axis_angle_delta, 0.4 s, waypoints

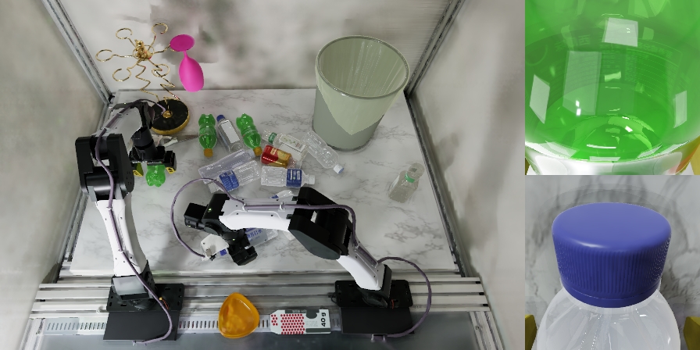R 149 53 24, 9 -16 -98, 89 45 1, 87. L 385 334 28, -18 -2 -98, 8 -100 0, 86. Camera -164 -10 951, 50 0 -87, -1 -100 -1

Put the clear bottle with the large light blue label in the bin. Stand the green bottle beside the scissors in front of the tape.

right position: 0.0 0.0 -0.1; rotation: 0.91 -0.29 0.29 0.1; gripper: 8.8
left position: 0.2 0.0 0.0; rotation: 0.09 -0.77 0.64 0.6; gripper: 8.6
